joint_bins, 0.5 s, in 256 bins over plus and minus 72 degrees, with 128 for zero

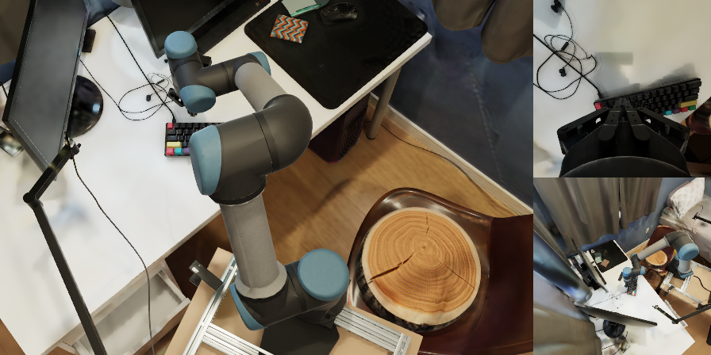R joints -135 -62 100 -125 -89 33, 515 -324 94, -2 6 -100, -98 -21 1, 1. Camera -20 354 1603, 16 -35 -92, -91 -41 0

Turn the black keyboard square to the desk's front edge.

129 131 125 125 127 125 0
